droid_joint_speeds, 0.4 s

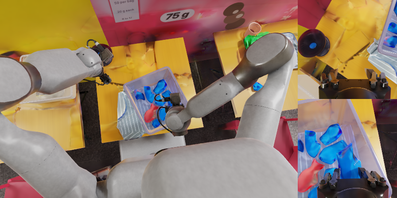R joints -144 -63 72 132 146 29 66, 300 -132 164, 34 -12 -93, -5 -99 11, 42. L joints -70 -73 135 -105 -111 25 6, 487 200 247, 20 0 -98, -83 -54 -17, 68. Camera 127 26 1129, 23 -3 -97, -15 -99 0

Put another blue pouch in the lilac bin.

[-0.35, -0.10, -0.13, -0.27, -0.25, 0.13, -0.07, 0.64, 0.00, 0.00, 0.00, 0.00, 0.00, 0.00, 0.00, 0.22]
